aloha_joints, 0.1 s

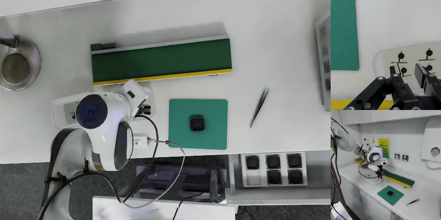R joints 7 3 -4 -125 1 128 1, 539 28 77, 0 0 -100, 0 100 0, 30. Camera 549 -210 917, -1 17 -99, 0 -99 -17
[0.117, 0.049, -0.068, -2.176, 0.025, 2.233, 0.026, 0.35]

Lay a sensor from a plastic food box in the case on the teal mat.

[0.118, 0.098, -0.066, -2.207, 0.030, 2.311, 0.024, 0.34]
